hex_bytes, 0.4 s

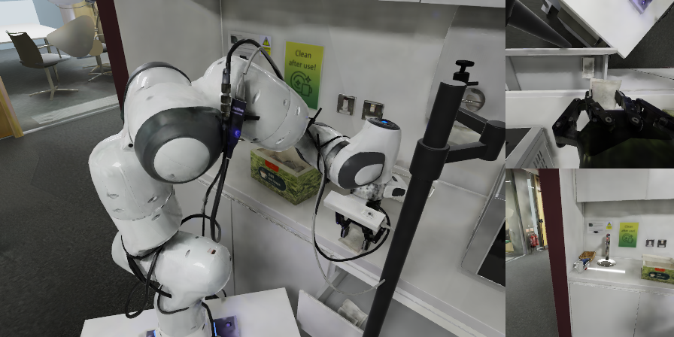R 268 617 637, -2 100 0, -73 -1 68, 54. Camera 717, 0 52 85, 100 0 0

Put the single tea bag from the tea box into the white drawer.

8CA720B4B800800800D6B
